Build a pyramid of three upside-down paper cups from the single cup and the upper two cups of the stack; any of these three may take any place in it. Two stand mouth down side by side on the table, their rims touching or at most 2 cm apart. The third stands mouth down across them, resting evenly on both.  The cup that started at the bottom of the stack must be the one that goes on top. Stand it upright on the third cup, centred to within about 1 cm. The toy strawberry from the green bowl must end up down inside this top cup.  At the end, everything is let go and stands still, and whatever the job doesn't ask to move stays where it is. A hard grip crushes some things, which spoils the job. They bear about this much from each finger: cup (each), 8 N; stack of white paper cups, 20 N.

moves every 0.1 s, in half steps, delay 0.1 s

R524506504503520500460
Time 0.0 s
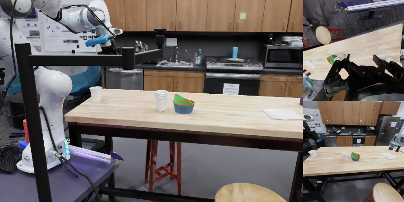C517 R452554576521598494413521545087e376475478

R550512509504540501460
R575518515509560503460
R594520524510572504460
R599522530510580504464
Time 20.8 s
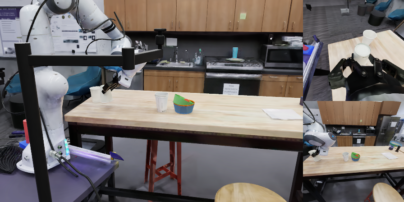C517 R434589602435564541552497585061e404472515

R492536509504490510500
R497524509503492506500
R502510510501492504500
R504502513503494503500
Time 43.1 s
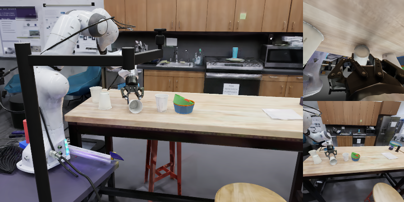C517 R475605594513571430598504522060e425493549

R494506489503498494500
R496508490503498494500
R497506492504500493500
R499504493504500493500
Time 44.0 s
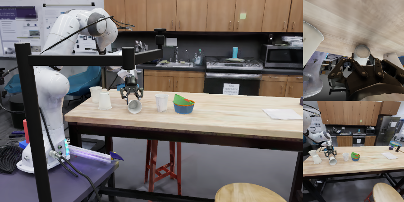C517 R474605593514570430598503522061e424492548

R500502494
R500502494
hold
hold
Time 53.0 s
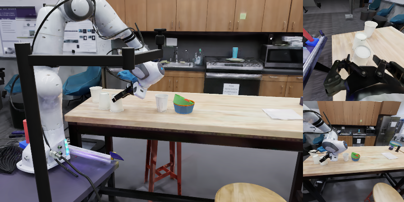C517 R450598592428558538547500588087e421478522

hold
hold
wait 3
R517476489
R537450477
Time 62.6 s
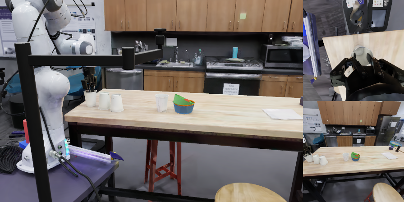C517 R408596613500600499529501596047e385471513

R500506494
R500506494
R499504493
R499504493
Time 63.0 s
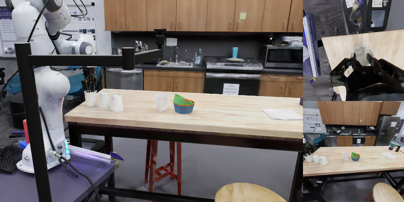C517 R408596613500600500529500596047e385471513

R501474496501498501500
R503444497501498504500
R524428521506494528500
R546416542510490552500
R566426562513484572500
R574442576516482583500
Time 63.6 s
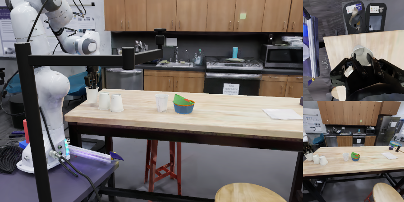C517 R412590615488599503528500596047e388471513

R574464587516480589500
R573476597518478590500
R573482602519478592500
R575484607521478593500
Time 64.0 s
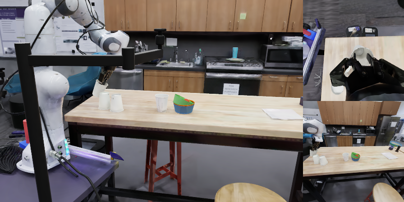C517 R424585623450586508521503598047e404475525

R577496607522478592500
R583508607524480590500
R569532587521482573500
R553552569519486555500
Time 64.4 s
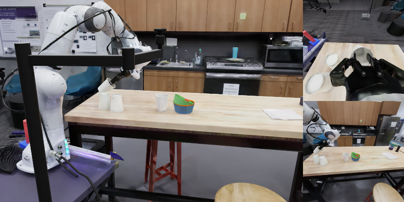C517 R434587635419558509513503599047e428490541

R530546549514488534500
R512528537512490520500
R503504525511492511500
R502490518510494507500
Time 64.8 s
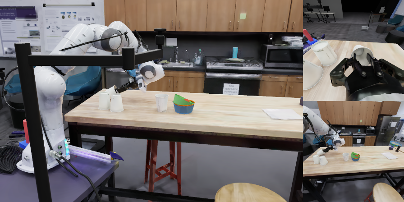C517 R439600640410543509510502599047e442509550

R502480510507494504500
R501476507507494504500
R501474504507494504500
R500474503507494504500
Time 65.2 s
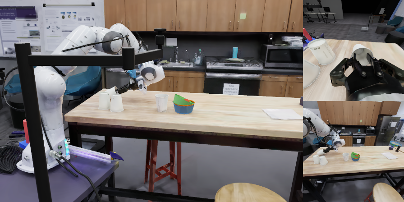C517 R439601642410542509510501599047e443511551

R500474503507494504500
R500474503507494504500
R500478503506496503500
R500486503
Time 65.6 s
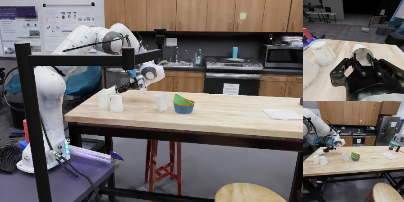C517 R439599642409541508508499600047e443511551

R500492503
R499498501
hold
hold
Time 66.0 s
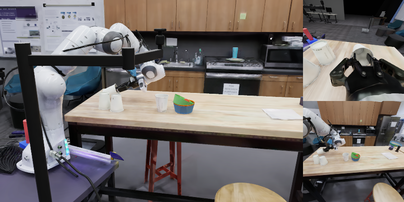C517 R439598642409540508507498600047e443511552

hold
hold
hold
hold
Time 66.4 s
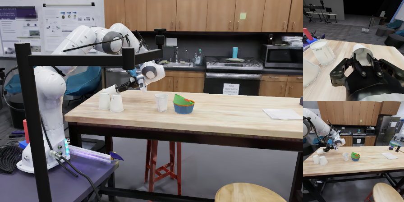C517 R439598642409540508508498600047e443511552

hold
R499514499
R499528499
R499530499
R500526500
R501522501499500499487
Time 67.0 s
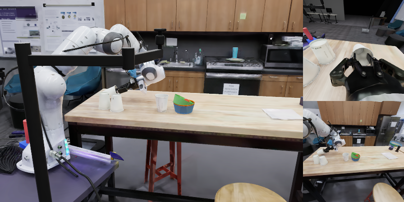C517 R439600642408539507507498600047e443512552

R501518501499500499487
R501518501497500497477
R503520500497500497487
R504518501497500497488
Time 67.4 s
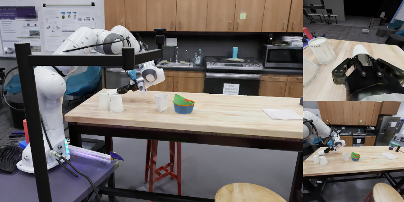C517 R438602641408538507507499600029e444514553

R500500500500500500500
R500500500
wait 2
R534496500500500497500
R568494499499500496500
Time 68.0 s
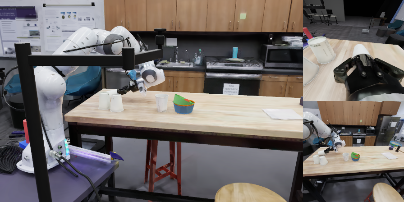C517 R439603641408538507507499600022e444514553

R575460498498500470500
R571428494497500446500
R537410494495498425540
R504400496495500411540
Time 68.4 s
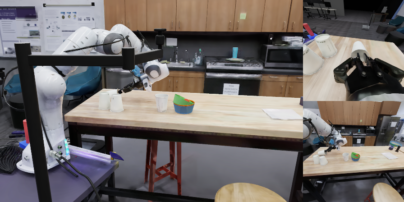C517 R448598642413549508507496600023e442511551

R469418492495500402540
R446444481493500401540
R433474471493502401533
R430492465495504402524
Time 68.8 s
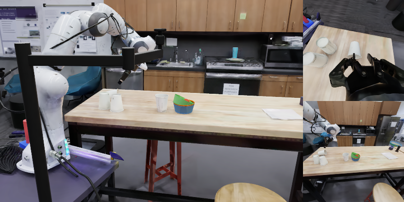C517 R446585646443582506503495600056e425491546

R429510464496504404515
R426516467498502405506
R419524471500500405500
R412528478503500408500
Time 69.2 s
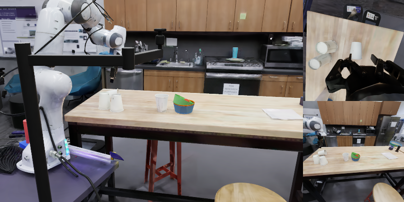C517 R435585644488599501501499600076e407479538

R405534485506498408500
R401538493506496411500
R415552498508496415500
R431566502506496416500
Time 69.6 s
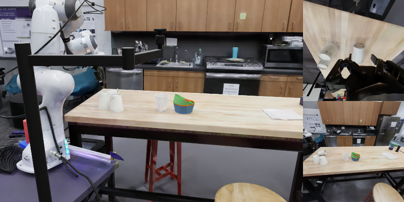C517 R422590642536593499500501600076e397477536

R475578503505496435500
R507588510504496453500
R520564514505498474500
R520536517504498487500
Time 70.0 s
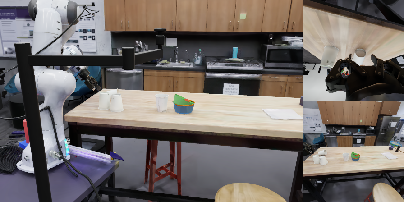C517 R417601640564576500498501600076e394481544

R507510518504498493500
R497494517504496496500
R492492514506496497500
R490496513504496499500
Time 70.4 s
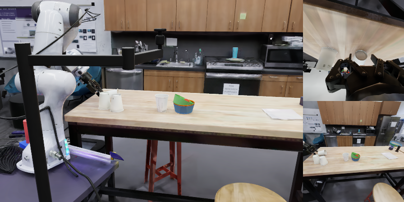C517 R420604641567574500499501600076e395483548

R489498509
R489500506
R492502503
R496502501
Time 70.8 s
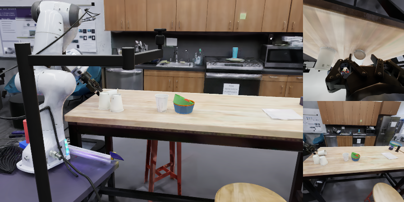C517 R419604642568574502498499600076e394483548

hold
hold
hold
hold
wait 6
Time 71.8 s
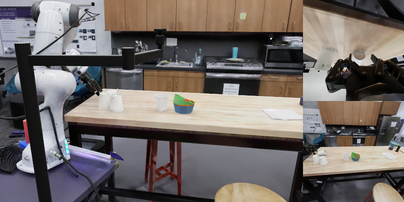C517 R419604642568574502498499600076e395483548

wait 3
R520504497499506499500
R542506494497514497500
R558506492497516497485
R566502495499516496485
R562498497497514494487
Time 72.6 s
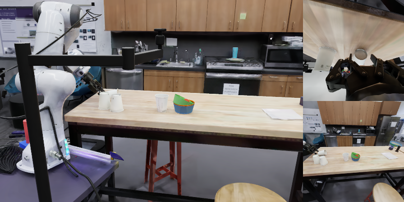C517 R424605641568574499502499600068e396484548

R557494499497512494500
R537492500497510494500
R523492500497506494500
R511498497496504496500
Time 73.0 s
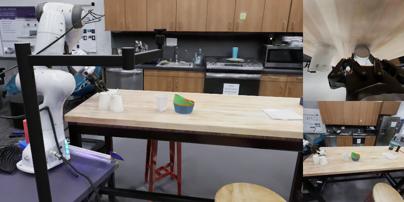C517 R431605641568573496507499600060e398485549

R506504494496502496500
R506504494496502496500
R507502496496502496500
R507498499496502496500
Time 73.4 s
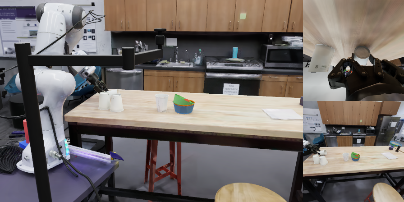C517 R431606641568573495507500600060e398485550

R507496499496502496500
R507496499496502496500
R507496499496502496500
R506496500
R503496500
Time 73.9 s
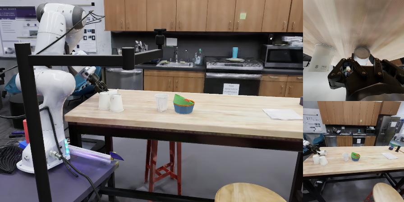C517 R432606640568573494508501600060e398485550

R500496500
R497496500
hold
hold
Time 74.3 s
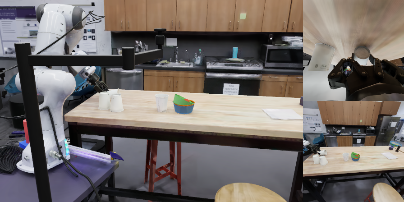C517 R432606641569572493508501600060e398486551

hold
hold
R500504497
R499506499
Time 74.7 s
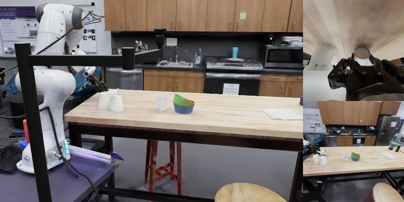C517 R432606641569572493508502600060e398486551

R499506499
R499506499
R499506499
R499504499
R499504499
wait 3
R499506499
R499508499
R499508501
R499508501
R499508501
R499506501
R499506501
R499506501
R499506501
R499506501
R499506501
R499504501
R500476500
R500446500503500503500
R504402482509504523500
R508362463515506539500
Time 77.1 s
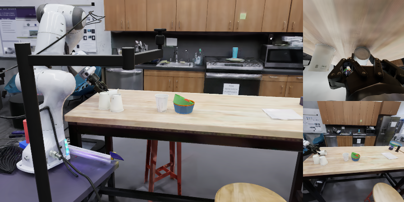C517 R432606641568573492510501600061e398485549

R518336439522506558500
R523328416525506566500
R522338401528506569500
R517354394528506569500
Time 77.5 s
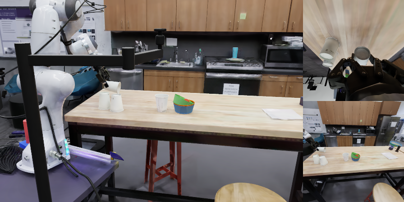C517 R433587637541591496518496598061e398476533

R510378395529506570500
R506396400529504570500
R505418401529504570500
R502434401526504573500
